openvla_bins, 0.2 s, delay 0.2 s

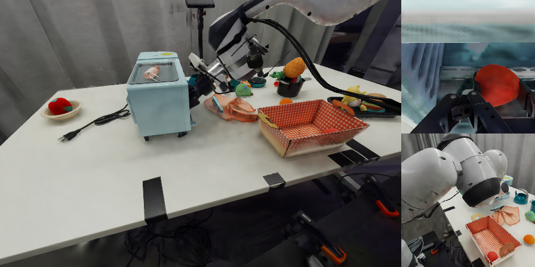R -94 -102 624, -80 55 23, -19 -60 78, 46. Camera 382, -2 -79 -61

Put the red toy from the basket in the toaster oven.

128 128 128 128 128 128 34
